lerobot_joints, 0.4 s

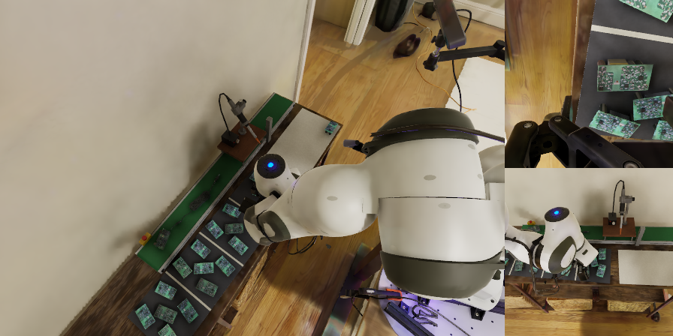R joints 52 48 -32 -130 54 164 61, 468 45 68, 2 -18 -98, 100 6 0, 88. Camera 311 430 993, 27 -43 -86, -85 -53 0
{"j1.pos": 51.9, "j2.pos": 47.5, "j3.pos": -31.9, "j4.pos": -130.3, "j5.pos": 54.4, "j6.pos": 163.7, "j7.pos": 61.4, "grip.pos": 100}

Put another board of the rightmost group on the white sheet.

{"j1.pos": 51.3, "j2.pos": 50.2, "j3.pos": -31.6, "j4.pos": -127.2, "j5.pos": 53.7, "j6.pos": 162.5, "j7.pos": 62.0, "grip.pos": 100}
